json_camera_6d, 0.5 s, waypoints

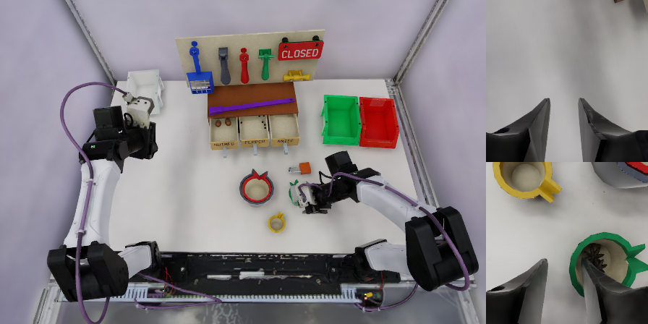R 186 135 959, -69 38 61, -20 -92 34, 36. L -270 -46 901, 21 -26 94, 96 21 -15, 28. Camera 957, -3 -49 -87
{"right": {"position": [0.186, 0.135, 0.959], "rotation": [-0.691, -0.110, -0.715, -0.203, -0.919, 0.338], "gripper": 0.036}, "left": {"position": [-0.270, -0.046, 0.901], "rotation": [0.163, -0.943, -0.290, 0.965, 0.214, -0.152], "gripper": 0.028}}

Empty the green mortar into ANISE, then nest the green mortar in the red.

{"right": {"position": [0.184, 0.127, 0.964], "rotation": [-0.682, -0.077, -0.728, -0.210, -0.932, 0.296], "gripper": 0.037}, "left": {"position": [-0.270, -0.047, 0.901], "rotation": [0.162, -0.943, -0.289, 0.965, 0.213, -0.153], "gripper": 0.028}}
